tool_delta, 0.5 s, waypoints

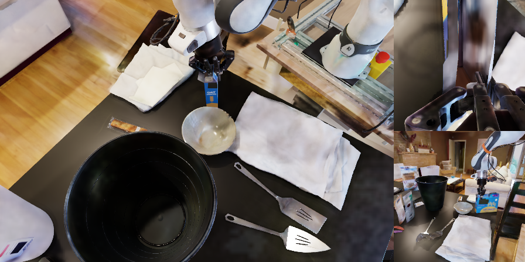R 59 600 495, 26 97 -2, 97 -26 -4, 8. Camera 737, 0 89 46, 100 0 0

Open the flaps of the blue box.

R501517489545501500499
